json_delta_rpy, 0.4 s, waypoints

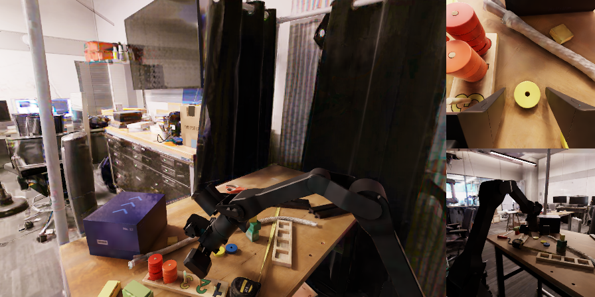R 519 63 20, 57 18 -80, 31 -95 0, 53. Camera 158 447 480, 54 -80 -25, -83 -56 -1

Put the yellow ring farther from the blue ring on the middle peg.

{"arm": {"position": {"x": 1.1, "y": 0.6, "z": -1.1}, "rotation": {"roll": 0.0, "pitch": -0.1, "yaw": 0.0}, "grip": 0.35}}
